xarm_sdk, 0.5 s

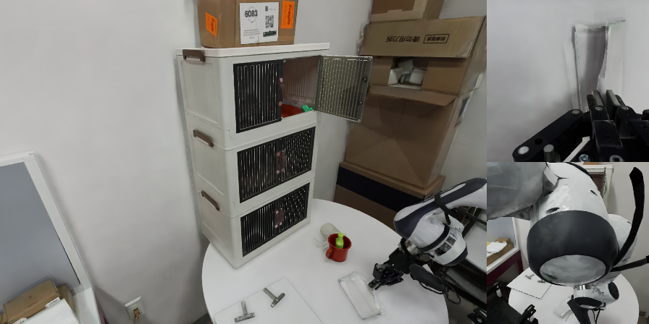R 464 -150 44, 12 56 -82, 18 80 58, 9. Camera 57 438 832, 85 -27 -44, -32 -95 -4
arm.set_servo_cartesian([463.6, -149.9, 43.6, 144.9, -0.3, 167.3])
arm.set_gripper_position(90)

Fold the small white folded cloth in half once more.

arm.set_servo_cartesian([462.0, -150.8, 43.7, 144.8, -0.4, 167.1])
arm.set_gripper_position(295)
